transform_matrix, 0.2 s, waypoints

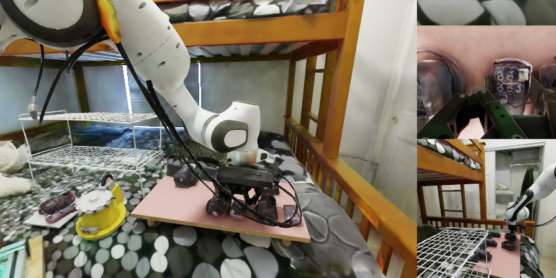R 631 -66 90, -3 3 -100, -63 77 4, 46. Camera 217 -471 509, 57 77 -30, 80 -60 -2
matrix: -0.772 -0.635 -0.032 0.631 -0.635 0.772 0.027 -0.066 0.007 0.041 -0.999 0.090; gripper: 0.046

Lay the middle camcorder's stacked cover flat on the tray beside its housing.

matrix: -0.768 -0.640 -0.003 0.637 -0.640 0.768 -0.006 -0.070 0.006 -0.002 -1.000 0.088; gripper: 0.005
